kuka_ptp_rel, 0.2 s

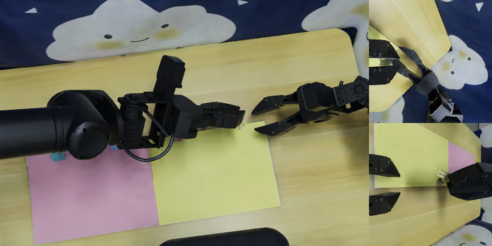R joints -21 -77 46 -112 -33 5 53, 352 -182 61, -1 71 -70, 100 2 1, 34. L joints 71 143 50 -122 126 3 0, 349 -111 170, 6 -82 -57, -68 -45 58, 14. Camera 156 25 1018, 22 -3 -98, -13 -99 0

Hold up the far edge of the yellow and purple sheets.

R: PTP_REL {A1 -0.36, A2 0.23, A3 0.06, A4 0.06, A5 0.36, A6 0.43, A7 0.49}
R: GRIP(32.7)
L: PTP_REL {A1 0.07, A2 -0.11, A3 -0.17, A4 0.25, A5 -0.59, A6 -0.03, A7 -0.72}
L: GRIP(0.0)
